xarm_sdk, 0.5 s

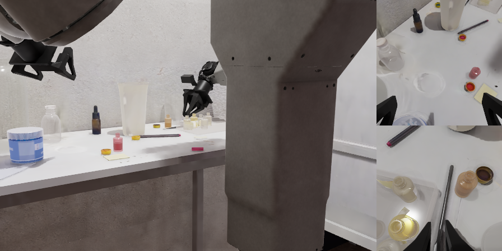R 552 -122 47, -23 70 -68, 95 30 -1, 14. L 360 380 202, 49 -62 -62, -79 -62 0, 89. Camera -575 623 245, 82 -55 -18, -55 -83 0
right.set_servo_cartesian([551.9, -122.1, 47.2, -178.9, -47.5, 106.9])
right.set_gripper_position(136)
left.set_servo_cartesian([360.1, 379.9, 202.5, 180.0, -52.0, -51.7])
left.set_gripper_position(841)

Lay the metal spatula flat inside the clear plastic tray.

right.set_servo_cartesian([556.2, -128.2, 36.4, -179.4, -47.4, 106.9])
right.set_gripper_position(144)
left.set_servo_cartesian([360.2, 379.8, 202.7, 180.1, -52.0, -51.9])
